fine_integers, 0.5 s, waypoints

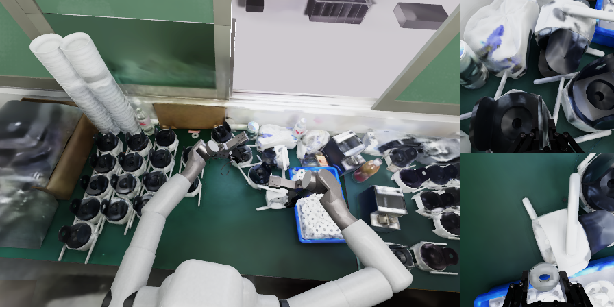R 415 -302 156, 4 16 -99, 98 -20 0, 41. L 647 -97 108, 29 -66 -69, -91 -41 1, 12. Camera 79 -39 1172, 48 1 -88, 6 -100 2
41512,-30164,15650,-23501,-19161,-2033,4123,64684,-9742,10788,21399,-13863,9055,1237

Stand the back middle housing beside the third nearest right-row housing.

42211,-44411,11945,-26503,-14667,-2805,0,64703,-9673,10436,21456,-13849,9122,0
